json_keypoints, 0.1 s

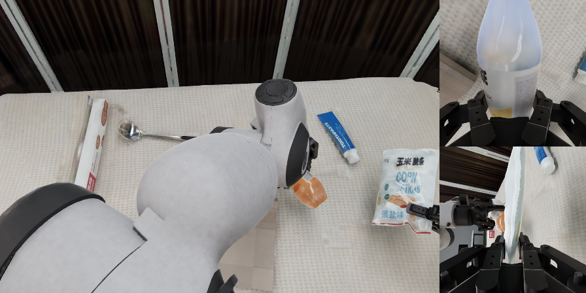R 373 -426 151, 54 77 -35, -5 -38 -92, 16. L 499 -198 95, -2 -27 -96, 54 -81 22, 55. Camera 123 5 878, 51 -3 -86, -5 -100 0
{"right": {"points": [308.2, -518.2, 192.0, 373.5, -419.0, 167.2, 371.7, -432.7, 133.8]}, "left": {"points": [501.0, -165.4, 210.4, 519.4, -228.7, 103.4, 479.0, -167.7, 86.7]}}

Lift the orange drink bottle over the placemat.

{"right": {"points": [308.3, -518.2, 192.0, 373.6, -419.1, 167.0, 371.7, -432.7, 133.9]}, "left": {"points": [478.0, -118.9, 233.7, 498.9, -182.9, 130.8, 479.5, -135.9, 111.9]}}
